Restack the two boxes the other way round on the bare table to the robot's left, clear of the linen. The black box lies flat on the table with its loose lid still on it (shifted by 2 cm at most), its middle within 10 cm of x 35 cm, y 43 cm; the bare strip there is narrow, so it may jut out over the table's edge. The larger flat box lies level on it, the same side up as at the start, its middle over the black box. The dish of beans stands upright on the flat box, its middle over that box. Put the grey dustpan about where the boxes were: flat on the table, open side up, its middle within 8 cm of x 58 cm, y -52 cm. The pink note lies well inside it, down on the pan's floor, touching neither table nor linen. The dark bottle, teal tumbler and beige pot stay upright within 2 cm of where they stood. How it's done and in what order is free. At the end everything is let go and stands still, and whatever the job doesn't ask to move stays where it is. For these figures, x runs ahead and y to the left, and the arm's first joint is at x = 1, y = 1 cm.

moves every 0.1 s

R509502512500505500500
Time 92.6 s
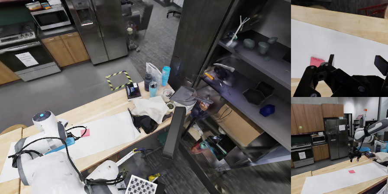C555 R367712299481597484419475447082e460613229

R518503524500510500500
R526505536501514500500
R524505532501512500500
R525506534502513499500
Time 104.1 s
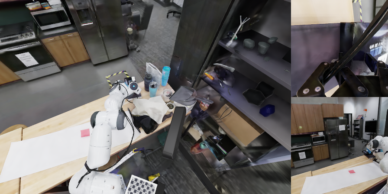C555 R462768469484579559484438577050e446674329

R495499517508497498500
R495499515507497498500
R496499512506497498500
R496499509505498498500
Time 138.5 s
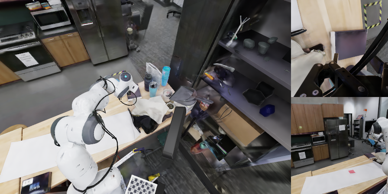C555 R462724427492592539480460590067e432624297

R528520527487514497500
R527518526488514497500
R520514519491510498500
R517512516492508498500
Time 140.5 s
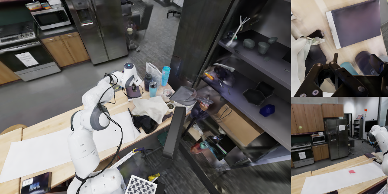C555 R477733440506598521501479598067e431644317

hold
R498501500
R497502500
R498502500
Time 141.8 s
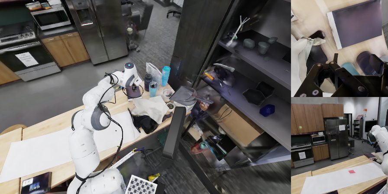C555 R477734439506598519504481598067e432645318

R503530499499512493500
R503539498499515490500
R505542497498517489500
R506532497499514490500
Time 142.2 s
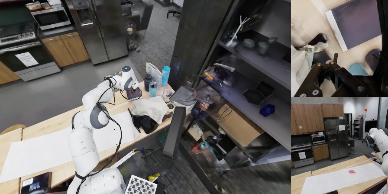C555 R477746438515598515518483597067e428651320

R507534498499515489500
R509535499499517488500
R509526501500514490500
R508531502499515489500
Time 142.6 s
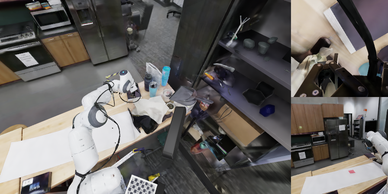C555 R478757437524597509531483594067e424659323

R508534503499516488500
R507526503499513489500
R506527503499509491500
R504526502499507493500
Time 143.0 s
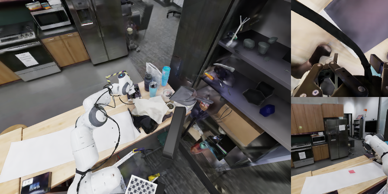C555 R479767437532595505541481589067e422668326

R503525502499504495500
R503525503500502496500
R500516510502496498500
R498508518505490499500
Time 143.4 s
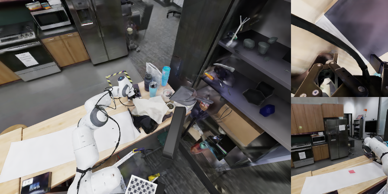C555 R479775437535593504542481589067e422674327

R494500525508484500493
R490496528510479502493
R488495526510477503486
R487495523510476504492
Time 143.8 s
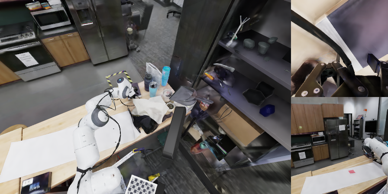C555 R478775445534592518525473593054e423675328

R487494521510476505494e513480498
R485494519509476507500e518479499
R487493518509475507492
R487492516509475507492
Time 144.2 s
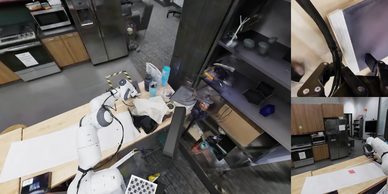C555 R475776452524591533505465594047e428673328

R487493516509475507485
R486495515509475507492
R487495516508475506494
R487497518508475506500
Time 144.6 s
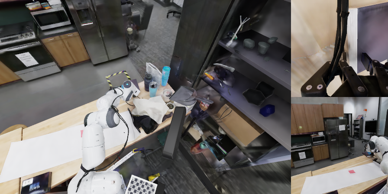C555 R472775457509590543485458590035e437671328

R488496520508476506500
R490496520508478506500
R492497518507482504500
R493500516505485503500
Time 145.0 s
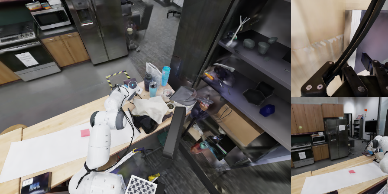C555 R470773462495587550471451582035e447672328

R491504514504487503500
R490507512503488503500
R490508512503488503500
R491509511502488503500
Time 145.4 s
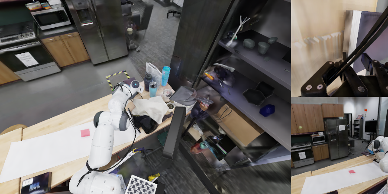C555 R470772466488585551464448578035e451675329

R491508510502490503500
R492508507502492502500
R492508505501494502500
R491509502501496501500
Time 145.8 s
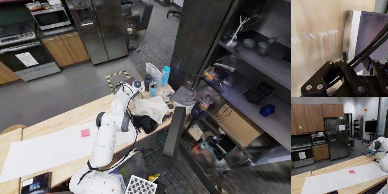C555 R470772468484584552461447575035e453679329

R491509501500497501500
R491509500500497501508
R491509499500497501508
R492508499500497500506
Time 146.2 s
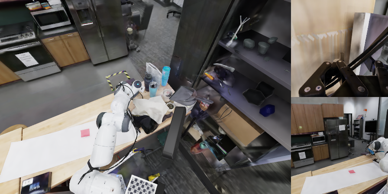C555 R468773468482584552461446574044e453680329

R495506499
R497504499
R499502499
hold
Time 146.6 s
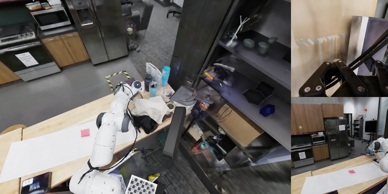C555 R467774468481584552460446573043e452681329

R502500498
R502500498
R502500498
R502500499
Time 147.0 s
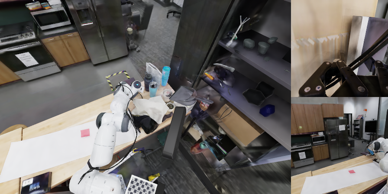C555 R467774468482584551459446574043e452681329

R502500499
hold
hold
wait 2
R498499502502501502500
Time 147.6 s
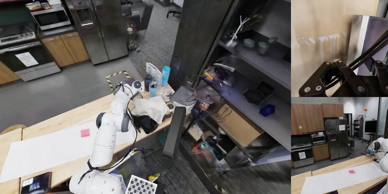C555 R467774468482584551459446574043e452681329

R496498505504501503500
R495498508505500503500
R494498511507500504500
R495499513508500504492
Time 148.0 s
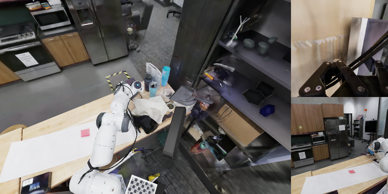C555 R466774469479582553461443572042e452681329

R496499514509501504492
R497500515510501504494
R496503514510501503500
R498505511508501502500
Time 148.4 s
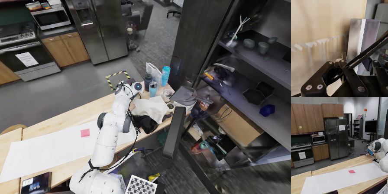C555 R464773472476578559463437568035e453683329

R499504511507501502500
R499502512507501503500
R500501511507501502500
R500502512507501502500
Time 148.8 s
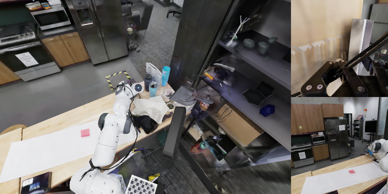C555 R462773474474574562464433566035e454686329

R500503512508501502500
R501503510507501502500
R503504507505502501500
R505504505504502501500
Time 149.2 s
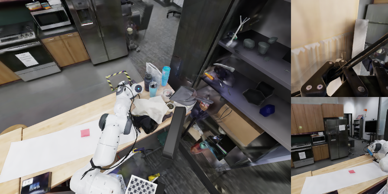C555 R461773476472571564466430563035e454688329

R505504503503502500500
R506504503503502500500
R506504502
R506504501
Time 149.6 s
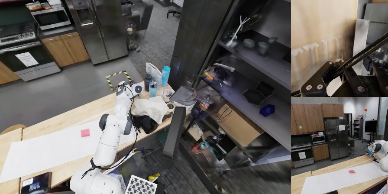C555 R461773477473570566467429562035e454690329

R505503500
R504502500
R503501500
R502501499
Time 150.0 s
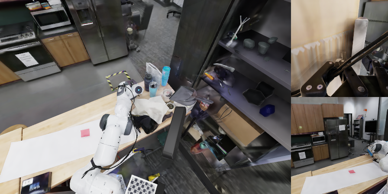C555 R462774477473569567467428561035e454691329

hold
hold
hold
hold
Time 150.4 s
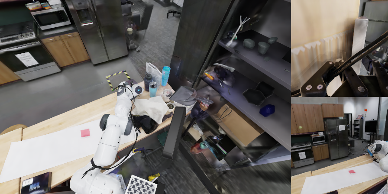C555 R462774477473569567467428561035e454691329

hold
hold
R500500499499500500465
R500500499499500500465
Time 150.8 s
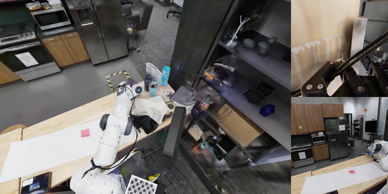C555 R463773477474569567467428561030e454691329

R500500499499500500467
R499502498499499500473
R499504497499499500475
R499504497499499500476
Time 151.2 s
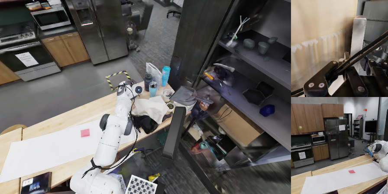C555 R463773477474569568467428561024e454691329

R499504497498499500476
R499504497
R499504497
R499504497
R499504497
R499504497
R499504497
R499504497
R499504497
R499504497
R499504497
R499504497
R499505497
R499505497
R499505497
R499505497
R499505497
R499505497
R499490496497500499490
R499475495497500499490
R499461494496501498490
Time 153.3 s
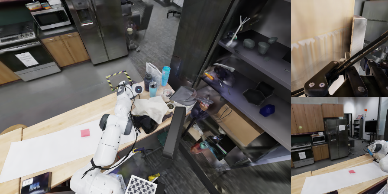C555 R463770478474568568467427560020e454689329

R500452491494502498479
R498446488493502498481
R492437488493502499482
R482432485493502500482
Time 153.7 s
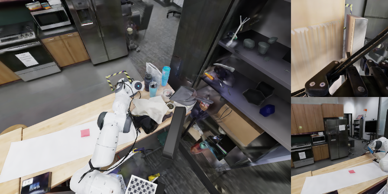C555 R465760477478571566466430563018e454678328

R476431480493502500490
R467431471492502499490
R461432462491502499490
R467447466492501499490
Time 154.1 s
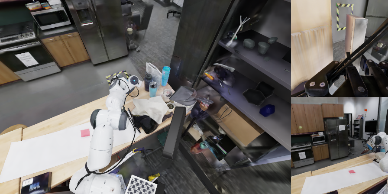C555 R460744473480574564466434567018e450662325

R463447459492502499490
R460445453492502499490
R455440447491503499490
R462448456493503500490
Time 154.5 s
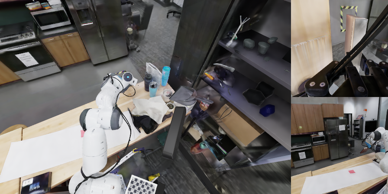C555 R451733464483578560466439571018e443647319

R459444454493503500490
R458443450493503499490
R455438446492503499490
R462448456494502500490
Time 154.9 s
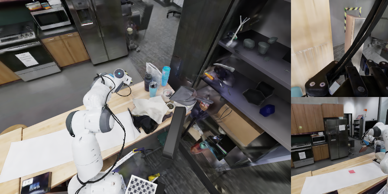C555 R442722454486582556466443575018e437635309

R459447454494502500490
R459448451494501500490
R458453451495500500490
R455456452496498501490
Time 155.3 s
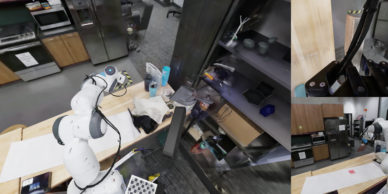C555 R432711444488585552465448577018e433625299

R456460454497497501490
R458466454497496501490
R458469455498494502490
R459472456499493502490
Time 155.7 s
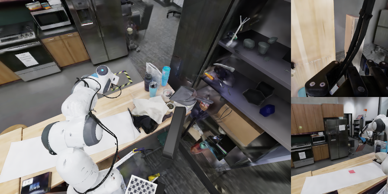C555 R421706433485586549461449577018e432619290

R458475456499491502490
R456478456500489502490
R454480455501487502490
R464481465501490502490
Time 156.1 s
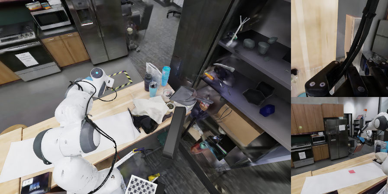C555 R411704423480587546454450574018e432615282

R464482466502489503490
R462483466503488504490
R457484464504486504490
R462484470504489504490
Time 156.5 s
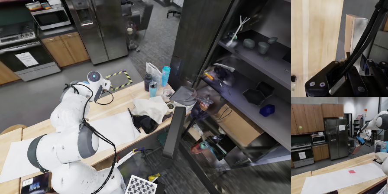C555 R403705415474586543447450569018e432613277

R461483469504489504490
R460483468504488504490
R457484466505486504490
R463483472505489504490
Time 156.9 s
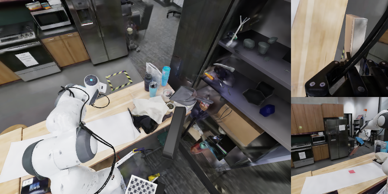C555 R394706406467585540441448562018e432611273

R462483471505488504490
R461483469505488504490
R457484466505486505490
R464483472504489504490
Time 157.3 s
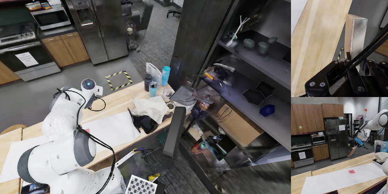C555 R385707398460584537435446553018e432610269

R463483471504489504490
R462483469504488504490
R457483465504486505490
R463483471504489505490
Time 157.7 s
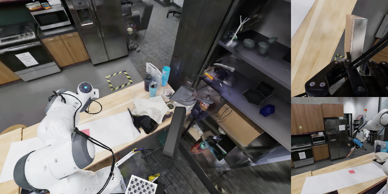C555 R376708391455583534431444545018e432610266

R462483469504488505490
R461483468504487505490
R457484465504486505490
R463483470503488505490
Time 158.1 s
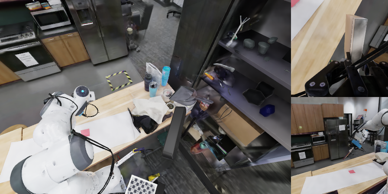C555 R367710383449581530427441536018e432609264

R462483468503488505490
R461483466503487505490
R458484462502485506490
R464483468502488506490
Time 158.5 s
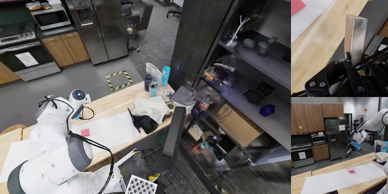C555 R358711374445580525425440526018e432609262

R464483467502488506490
R464484465502488507490
R461485459502486507490
R468484467501489507490
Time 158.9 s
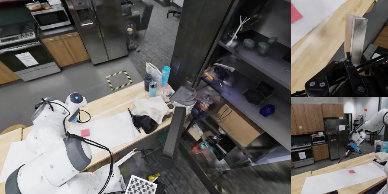C555 R351713366440578519424437518018e431609261

R468485465501489507490
R468486462501489508490
R465487457502487509490
R464489452501487510490
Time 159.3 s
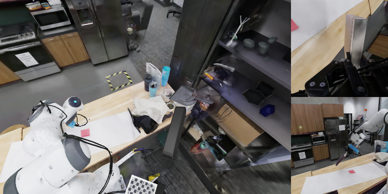C555 R344715357435575513425434510018e431608260

R465490450501487510490
R467490450501487510490
R469490450501488511490
R470490450500488511490
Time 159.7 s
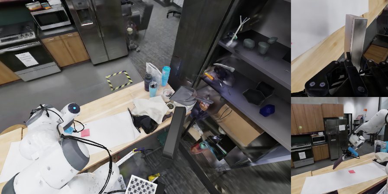C555 R337719344430571506429430502018e431608258

R472491449500488512490
R477487462500491510490
R479488462500492511490
R479488460500492512490
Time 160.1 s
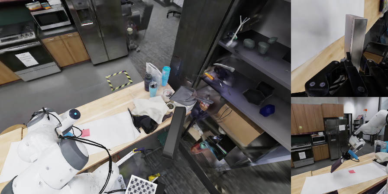C555 R333723333425567499433425498018e431608258

R477490453500491513490
R481488462500493511490
R481489460499493511490
R481489458499493512490
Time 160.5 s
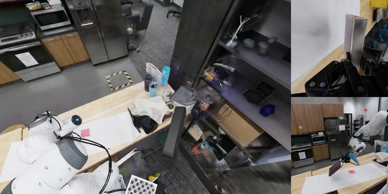C555 R330726322421562494439421495018e430608257

R480491453499492514490
R483489461499493512490
R483491460499493512490
R482492459498493512490
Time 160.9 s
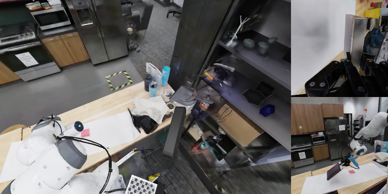C555 R328730311418555488445417492018e430608257

R479494454498493514490
R481493462498494512490
R481495462498494512490
R480496461498493512490
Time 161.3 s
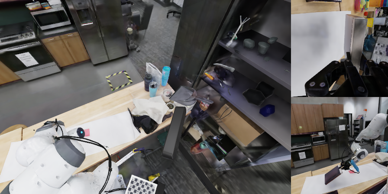C555 R326733299414549482452413491018e428609257

R478498456498493514490
R480496464498494512490
R480498463498494512490
R479498461498494512490
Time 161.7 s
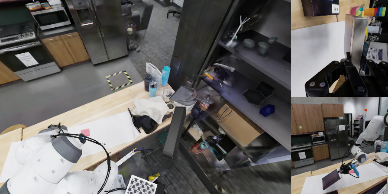C555 R324737288412542477459409490018e425609260

R478500456497493514490
R480497464497494512490
R483500463497495511490
R484502463498495512490
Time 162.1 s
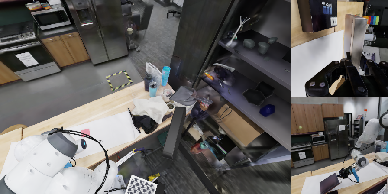C555 R323741277411535471466406490018e419611263

R485504458498495513490
R491510456497497512490
R497514458497499511490
R500515462497500510490
